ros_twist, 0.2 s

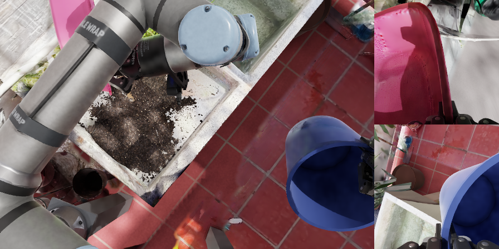R 482 -294 433, 46 0 -89, -89 -1 -46, 12. L 443 250 407, -40 86 -32, -91 -33 26, 10. Camera 319 1 960, 15 6 -99, 36 -93 0

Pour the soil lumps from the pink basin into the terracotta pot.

right_twist: {linear: {x: 0.000, y: 0.000, z: 0.000}, angular: {x: 0.00, y: 0.00, z: 0.00}}
right_gripper: {position: 0.000}
left_twist: {linear: {x: -0.259, y: -0.078, z: -0.069}, angular: {x: -0.76, y: -0.80, z: 0.55}}
left_gripper: {position: 0.000}
